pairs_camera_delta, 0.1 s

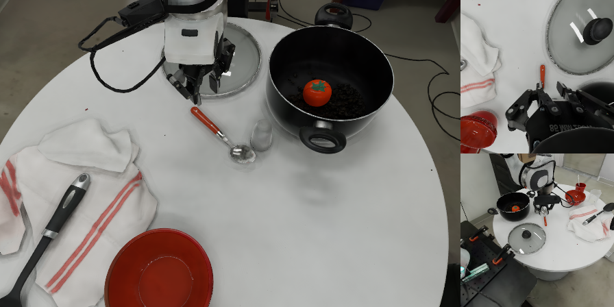R -48 -118 577, -1 44 90, 75 -59 30, 42. Camera 549, 0 -45 -89

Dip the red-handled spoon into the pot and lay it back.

position x=+0 y=+27 z=+20 rotation rx=-0.6 ry=-0.1 rz=-2.1 grip=-1
